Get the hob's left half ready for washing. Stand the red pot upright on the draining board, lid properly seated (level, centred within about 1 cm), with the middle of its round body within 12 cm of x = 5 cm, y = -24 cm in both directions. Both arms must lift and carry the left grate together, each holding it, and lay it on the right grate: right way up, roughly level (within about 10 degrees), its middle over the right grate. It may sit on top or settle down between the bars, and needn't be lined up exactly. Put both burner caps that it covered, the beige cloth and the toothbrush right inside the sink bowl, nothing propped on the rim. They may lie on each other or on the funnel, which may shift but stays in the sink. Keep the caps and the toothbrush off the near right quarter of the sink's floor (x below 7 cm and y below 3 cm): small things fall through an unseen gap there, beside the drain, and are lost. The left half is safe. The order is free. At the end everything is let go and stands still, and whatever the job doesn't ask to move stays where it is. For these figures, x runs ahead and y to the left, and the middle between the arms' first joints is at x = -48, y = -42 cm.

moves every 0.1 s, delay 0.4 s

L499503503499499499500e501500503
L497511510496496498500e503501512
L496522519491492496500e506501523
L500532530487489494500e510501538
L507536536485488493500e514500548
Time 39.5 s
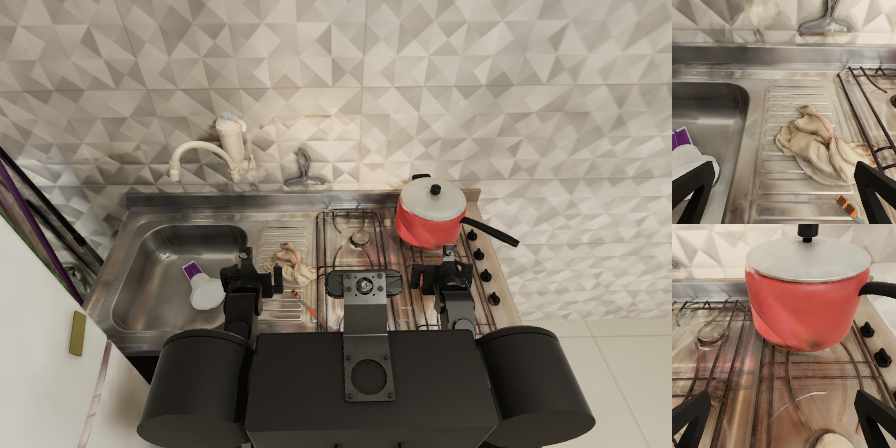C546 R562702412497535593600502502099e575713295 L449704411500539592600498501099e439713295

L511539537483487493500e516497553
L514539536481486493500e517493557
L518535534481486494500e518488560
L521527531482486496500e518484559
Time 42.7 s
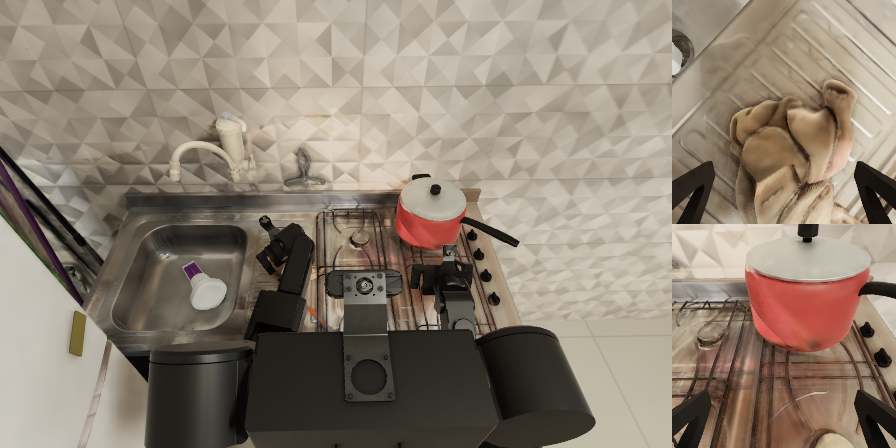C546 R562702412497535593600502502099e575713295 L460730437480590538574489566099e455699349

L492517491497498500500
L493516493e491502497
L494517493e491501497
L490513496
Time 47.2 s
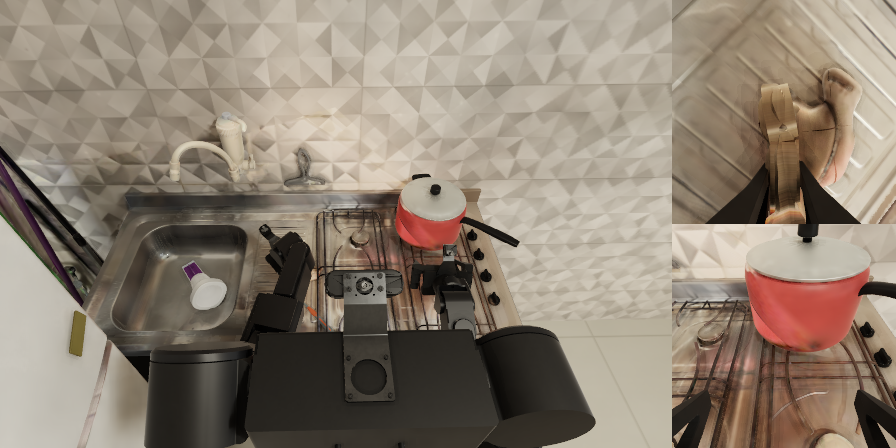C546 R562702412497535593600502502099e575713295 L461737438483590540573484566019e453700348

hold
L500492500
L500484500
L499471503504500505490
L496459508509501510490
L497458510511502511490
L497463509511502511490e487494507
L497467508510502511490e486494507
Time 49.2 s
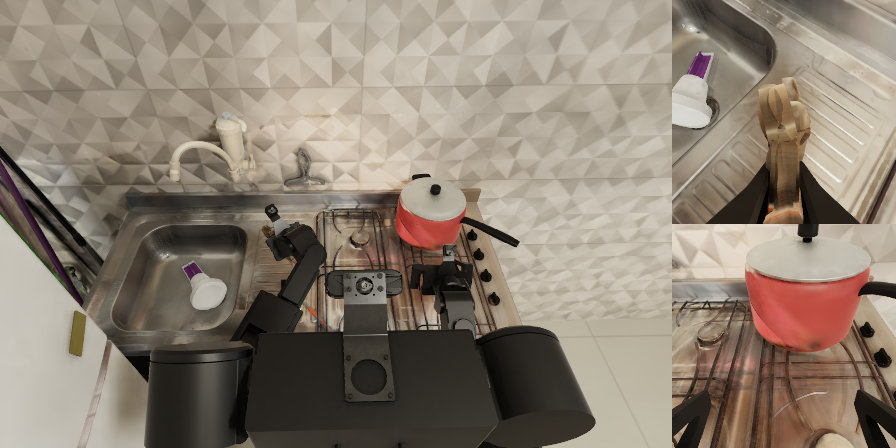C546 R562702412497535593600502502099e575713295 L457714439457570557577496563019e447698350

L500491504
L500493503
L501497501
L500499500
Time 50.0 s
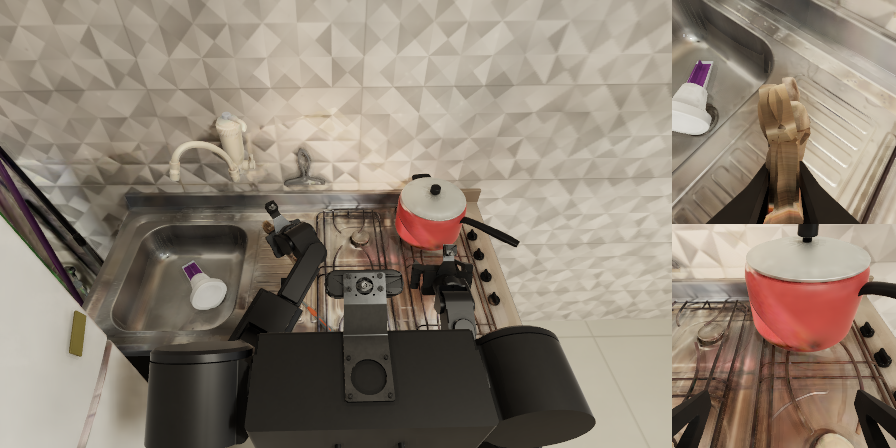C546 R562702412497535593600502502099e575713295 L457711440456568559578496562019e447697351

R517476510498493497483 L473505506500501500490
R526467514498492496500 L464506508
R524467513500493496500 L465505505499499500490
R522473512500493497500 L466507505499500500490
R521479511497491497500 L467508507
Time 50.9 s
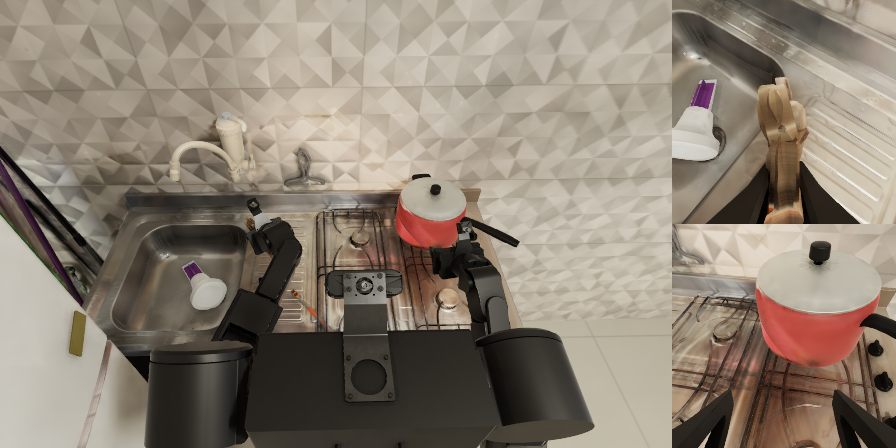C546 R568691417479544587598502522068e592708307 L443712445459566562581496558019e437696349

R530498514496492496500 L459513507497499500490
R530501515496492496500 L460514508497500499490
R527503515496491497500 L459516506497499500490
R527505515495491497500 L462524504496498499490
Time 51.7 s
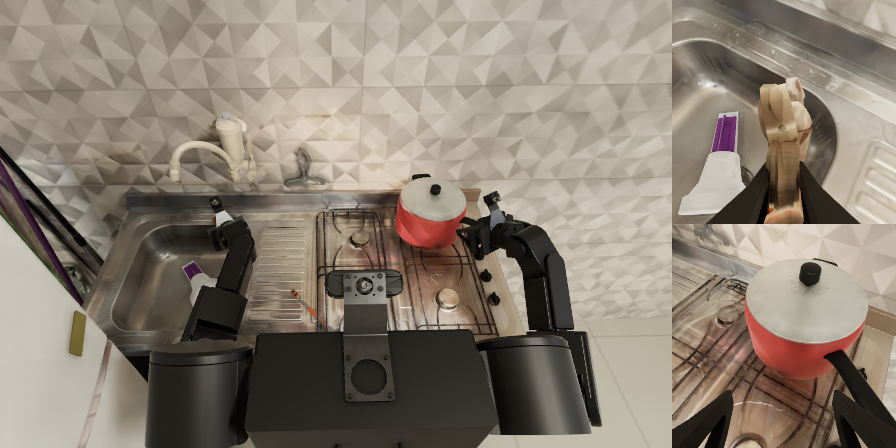C546 R584684426457553573586498552068e616690321 L416718452461566564585498553019e423692348

R528506514495492497500 L486546497491498496490
R521505509496497499500 L492531496493498497490
R518505508496498499500 L495527496494497496490
R513505505497494499500 L500528498495498496490
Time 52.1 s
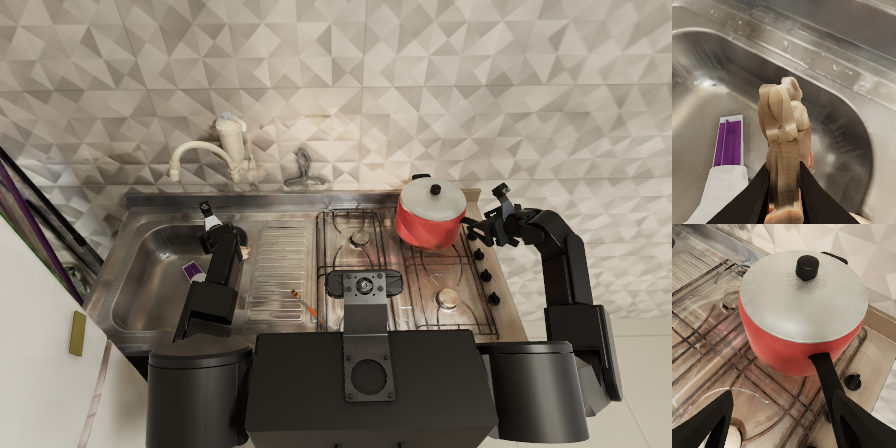C546 R590685431448558563576497565068e623680328 L407728455464570561585499552019e421689350

R517502509497496499500 L501529498495498496490
R518500507497498499500 L504527496495499496490
R514502505497498499500 L504525495495499496490
R511502503 L503519497497499496490
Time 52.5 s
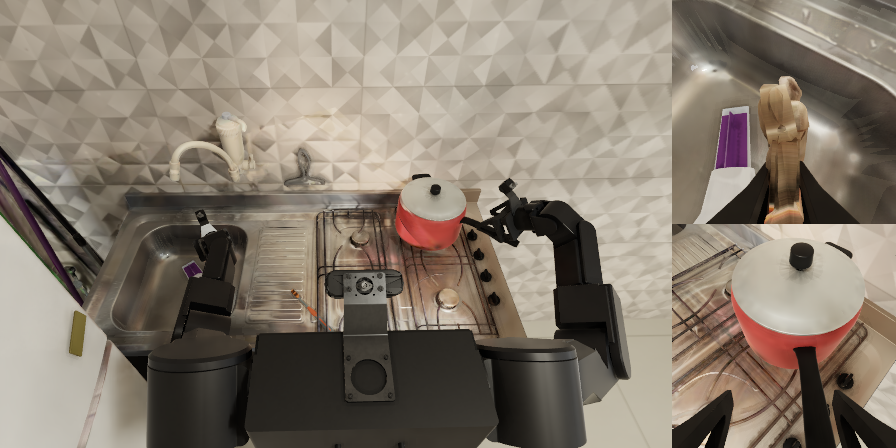C546 R596686434443561555568498573068e626672335 L402737455464575556585501553019e421686354

R510501503498500499500 L504515497497499497490
R509502501499498499500 L505514497497499497490
R510500503 L506515498497499497490
R511501503498500499500 L506516498497499497490
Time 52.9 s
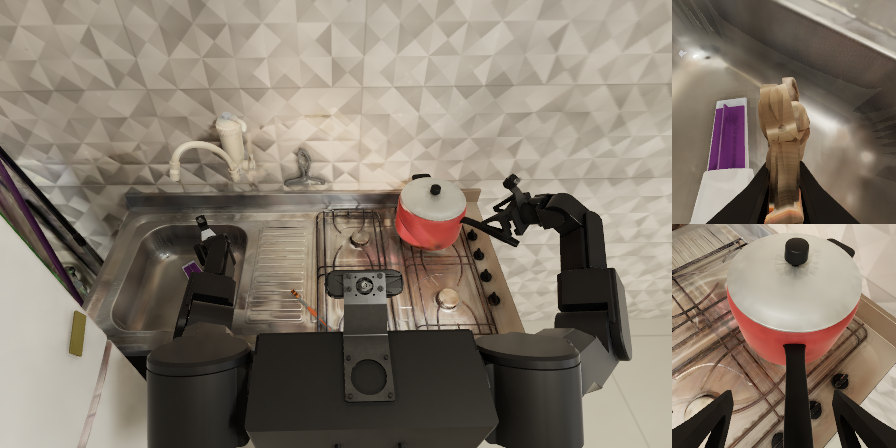C546 R599686436441563551564499577068e626668340 L401744455466577553585501553019e422684357

R509502502498499499500 L506516497497499496490
R507501502 L506514496498499497490
R506501501 L506511495498499498490
R504502500 L507509496498499497490
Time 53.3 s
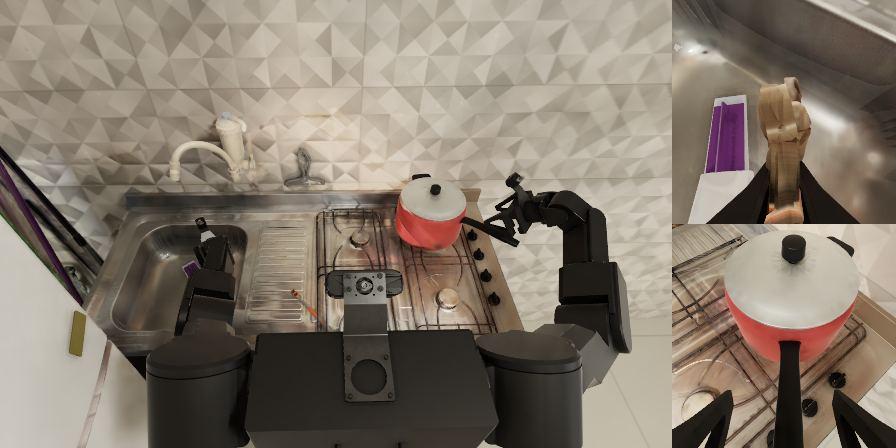C546 R601686437440563549562499578068e626665343 L401747455466579552585501553019e423682359

R504501500 L508508497498499497490
R503501500 L507508497498499498490
R503500500 L508507498
R503500500 L507506498
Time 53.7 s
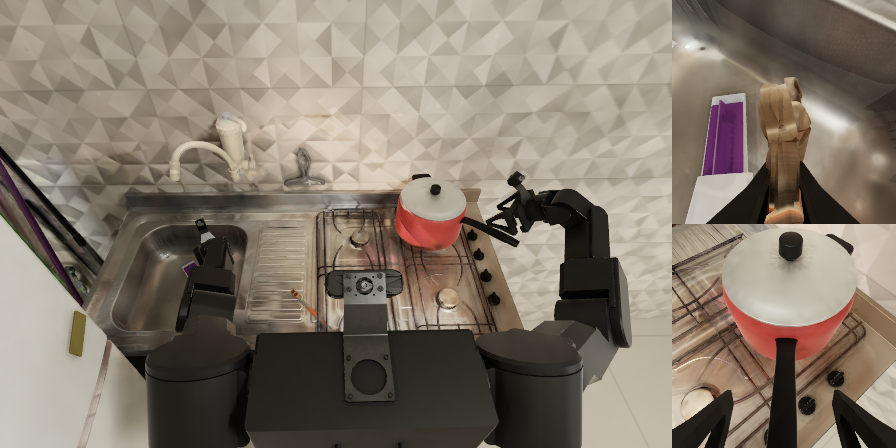C546 R602686438439564547561500579068e626663344 L400749456467579551584501553018e424680361

R503500500 L502504498
R502500499
hold
hold
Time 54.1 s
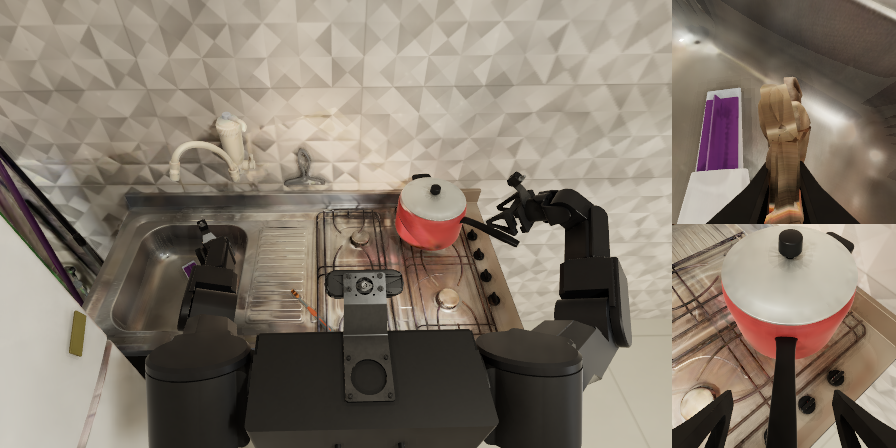C546 R603687438439564547561500579068e626663344 L401750455467580550584501554018e424680362

hold
hold
hold
hold
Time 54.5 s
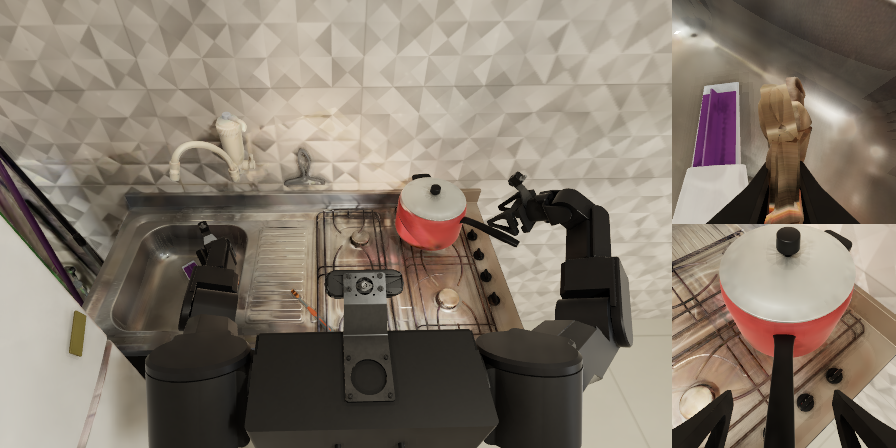C546 R603687438440565547562500579068e626663344 L402751455468581549584501554018e425680362

hold
R496504503499500499495 L499500500501500500540
R493509506498501498495 L500500500500500500540
R483519511497502496500 L500500499500500500540
R473524515496502496500 L500500500500500500520
R469515512 L500500499500500500507
R473516511499499500500 L501492498502500501500
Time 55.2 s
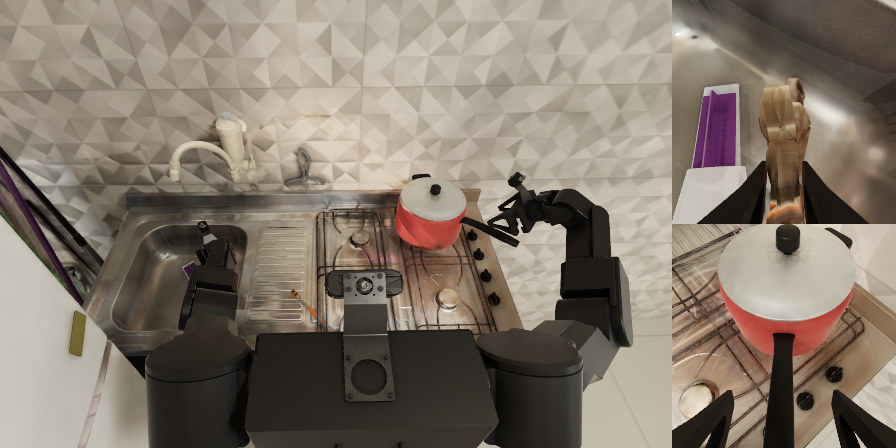C546 R604688438441566547562500578066e626663345 L402751455468581549584500554035e425680362

R480524512499501498500 L502483497504500502500
R478521510 L507473500506502503500
R480517507499498502500 L502467498504502504500
R490514504 L501462502505502503500
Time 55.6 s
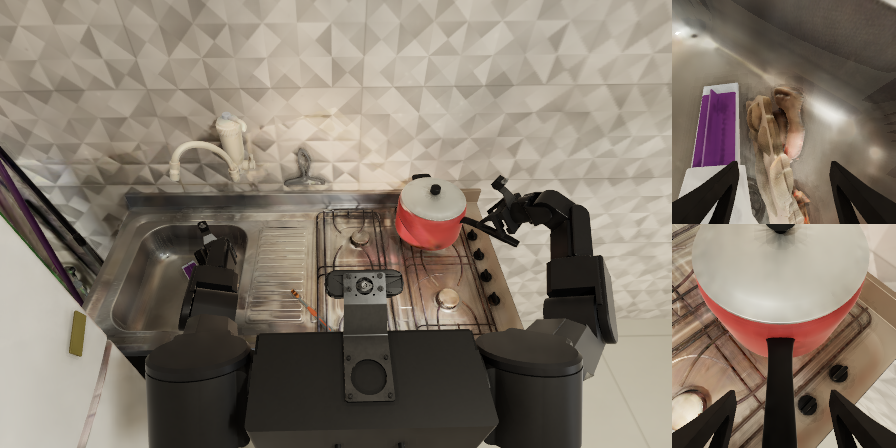C546 R599695442448572546566500576064e622666348 L402750455468581549584500555064e424681361

R492509502 L505463507503502501500
R490503503 L508473506498502500500
R490502503 L506479507497502500500
R490502503 L503477509499501500500
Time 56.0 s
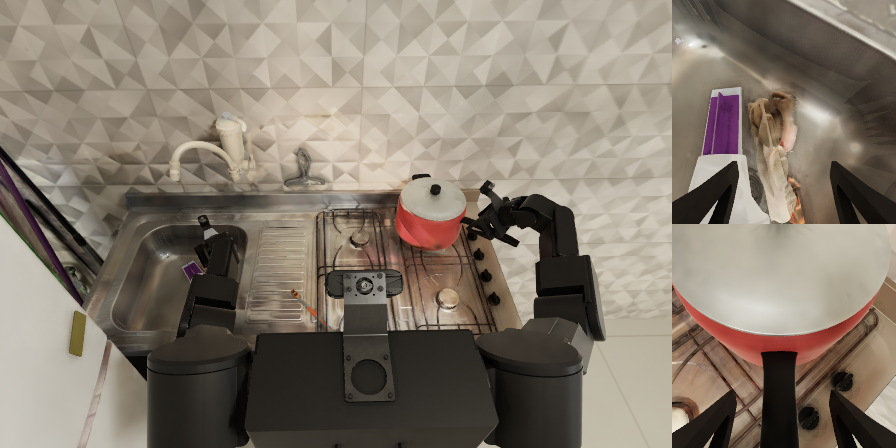C546 R596702445449573546566498575064e619668350 L405740454467579552583499555065e423686356

R490502503 L501476510
R490501503 L500481507500501501500
R493501502 L500487504498501500500
R497500501 L499488505
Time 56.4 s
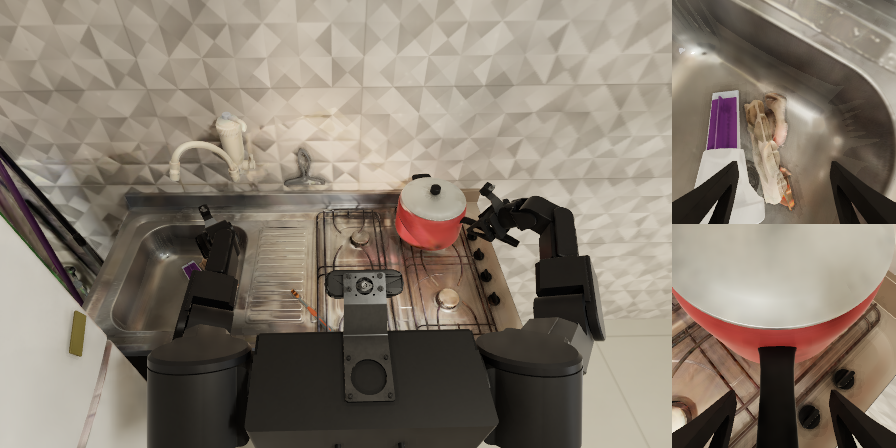C546 R596703445450573546566498575064e619668350 L408733455470582549584499554065e422685356

L499488506499500501500
L500490504497500500500
L500490505
L499495502
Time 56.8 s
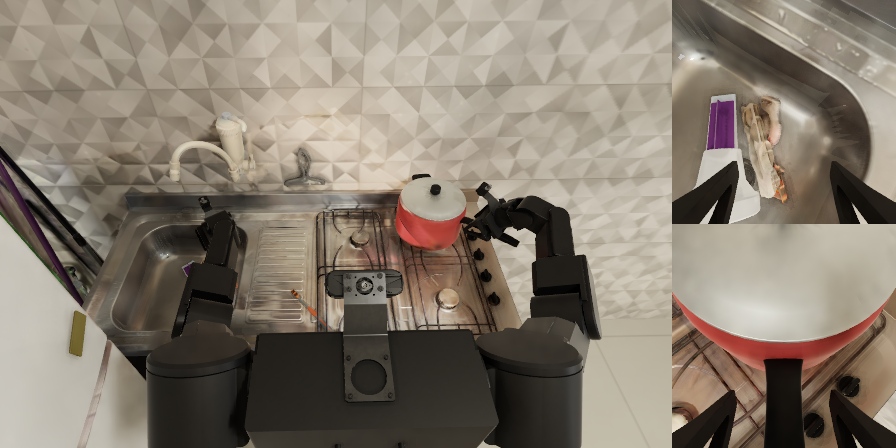C546 R594703446448572546565499576064e618668351 L409728457471583548584498553065e422683358

L498501499
L499503498
L498503498
L499503498
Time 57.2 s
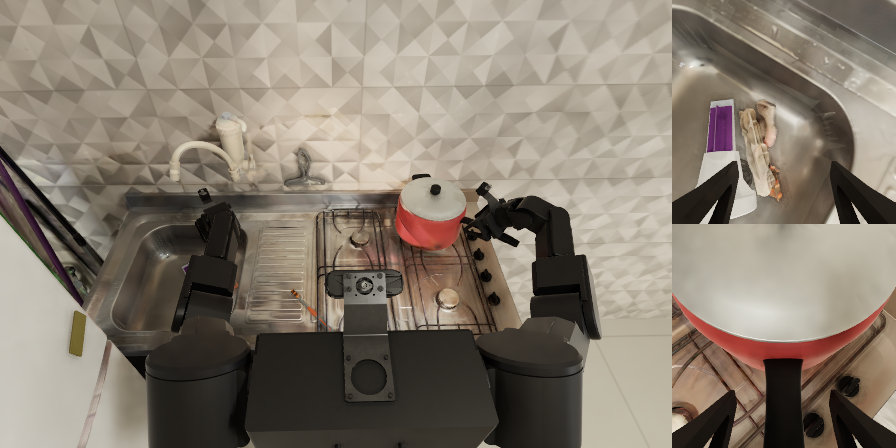C546 R594703446448573546565499576064e618668351 L410723460473584547585498553065e422680361

L499503498
L499503498
L499503499
L499502499
hold
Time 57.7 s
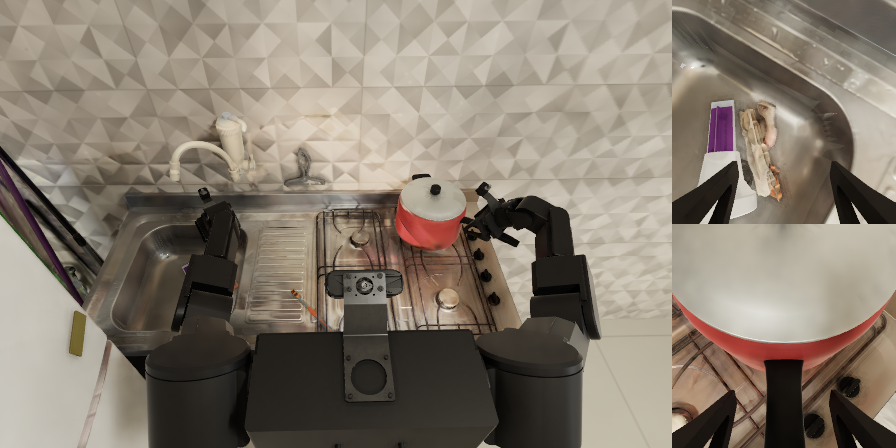C546 R593703446448572546565499576064e618669351 L410723460472584547585498553065e422680361

hold
hold
R500500500500500500460
R500500500500500500460
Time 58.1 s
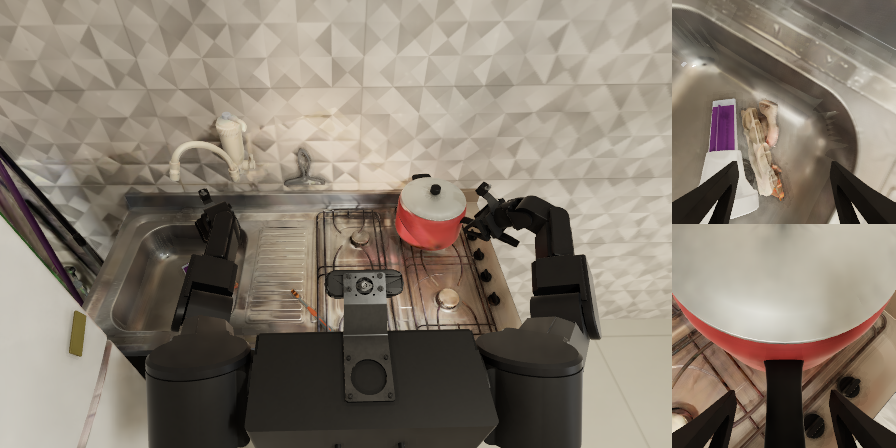C546 R593703446448572545565499576064e618669351 L409724459472584546585499553065e422679361

R500500500500500500460
R500500500500500500471
R500500500500500500472
R500500500500500500472
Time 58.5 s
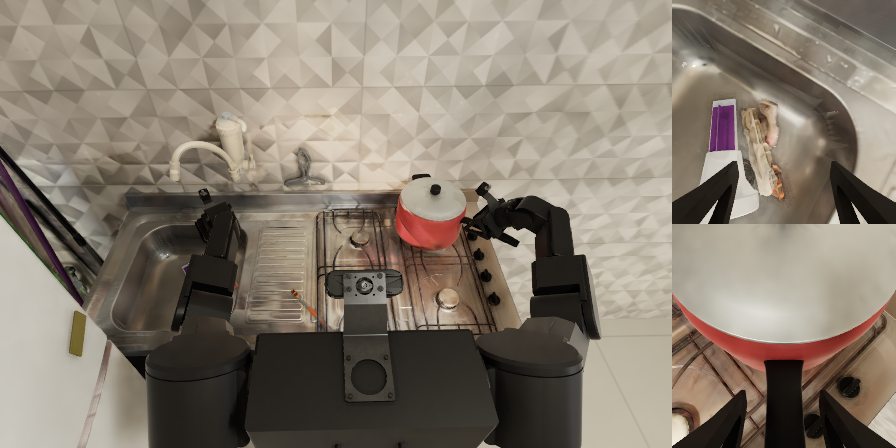C546 R593703446448572546565499576040e618669351 L409724459472584546585499553065e422679361

R500500500500500500472
hold
hold
hold
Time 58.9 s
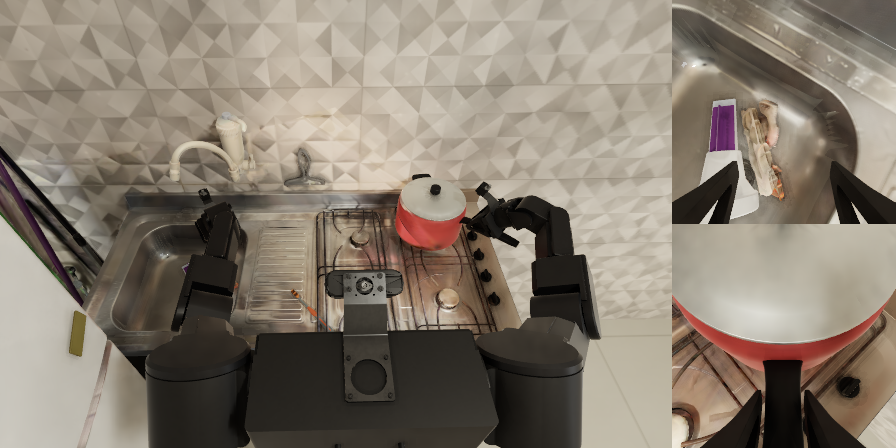C546 R593703446448572546566499576029e618669351 L409724459472584546585499553065e422680361

hold
R500494500500500501490 L508500500501501499460
R500489500 L516500500503502498460
R500481500502500502490 L530500500507504497473
R501474502504500503490 L539503497509504497493
R501469503505500502490 L544506495507505496500
R496464503507500503490 L545503493508505495500
R493460504508501503490 L539497491510504495500
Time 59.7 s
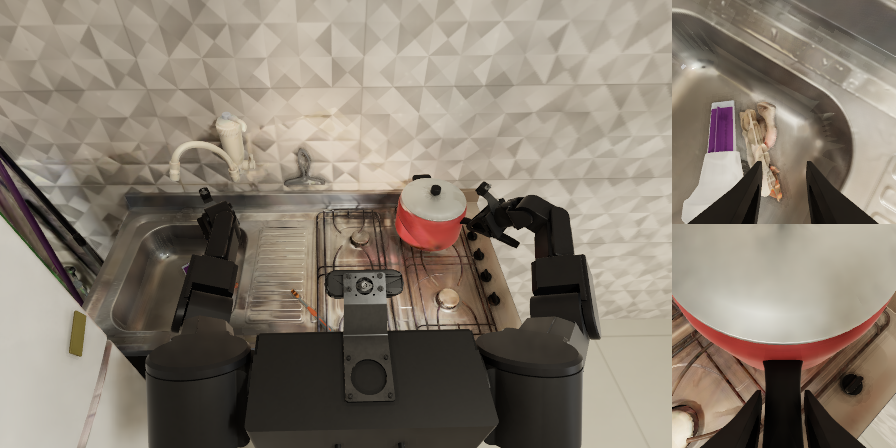C546 R593703445448573544566501576029e618669351 L410722460472583548585498553031e422680361

R492459502508501502490 L541498487510505493500
R494463503508500502490 L530501490506503494500
R483465504509500503490 L525499485507503495500
R471465505509501503490 L524495479509502494500
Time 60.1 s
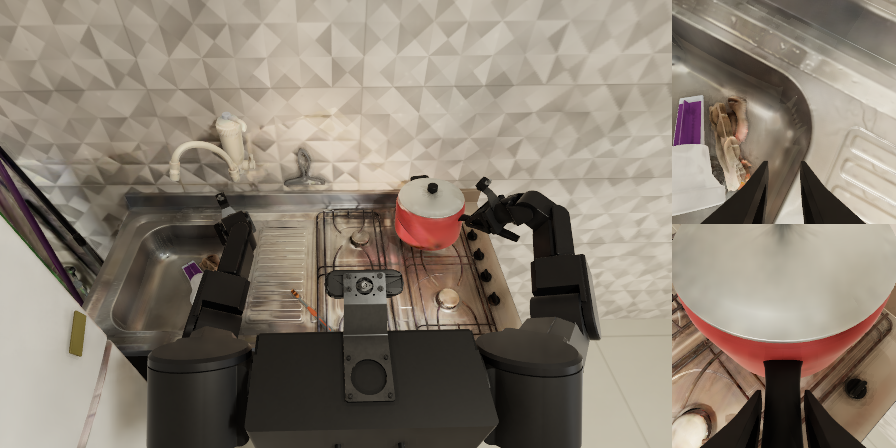C546 R591698445447573543566504575029e618669350 L424723458476577559588491547022e426688354

R460465503510500503490 L531499470510503492500
R465467505510498504490 L524502480506503494500
R464467504511497504490 L516498478505502494500
R467466505510501502490 L511491474507501493500
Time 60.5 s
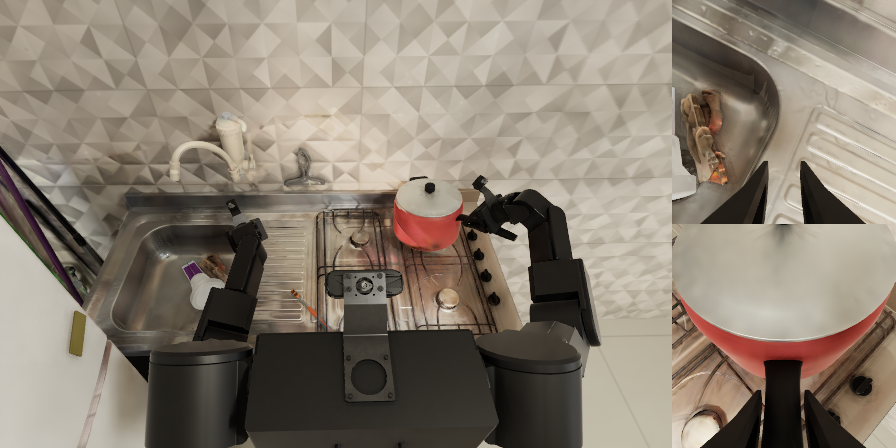C546 R588697443449574544569505572029e617672348 L434722453482571568589482542022e429695347

R462464504510501502490 L513493464508502492500
R467465504510498504490 L510502473504501495500
R465466503510498504490 L505498474504500495500
R465465504510501503490 L504491473507501493500
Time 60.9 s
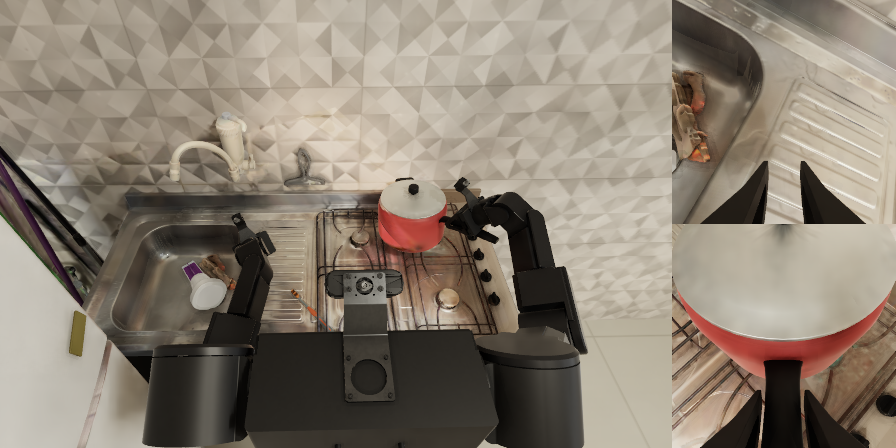C546 R576697442450574544570505572029e613678347 L442723444489566574589472537022e431702336

R458465502511500503490e488506505 L504492463507501493500
R464464502511498504490e494501506 L501502471502500496500
R464464502511497502490 L501497474503500495500
R463464503510500503490 L500490472506500494500
